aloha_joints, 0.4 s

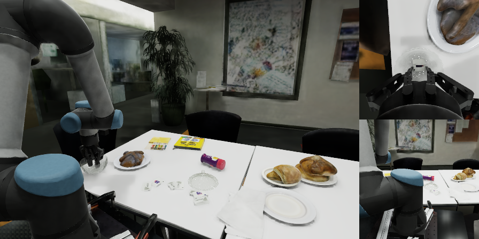R joints -145 -63 121 -149 -90 23, 331 400 40, 0 1 -100, 21 -98 0, 35. Camera -164 -453 512, 79 55 -28, 57 -82 -2
[-2.525, -1.101, 2.115, -2.592, -1.567, 0.405, 0.41]

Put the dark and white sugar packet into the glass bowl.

[-2.522, -1.088, 2.112, -2.594, -1.570, 0.408, 0.55]
